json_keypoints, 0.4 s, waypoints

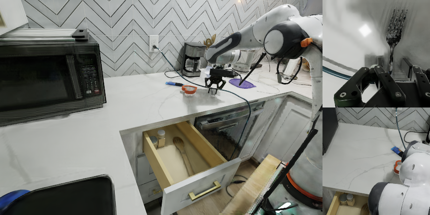R 601 -301 11, -1 0 -100, 79 61 -1, 44. Camera 87 610 477, 63 -56 -54, -63 -78 6
{"arm": {"points": [601.9, -301.5, 131.1, 575.7, -321.1, 11.3, 626.5, -281.9, 10.9]}}

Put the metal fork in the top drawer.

{"arm": {"points": [599.5, -299.6, 130.2, 590.9, -306.2, 10.3, 607.1, -293.4, 10.2]}}
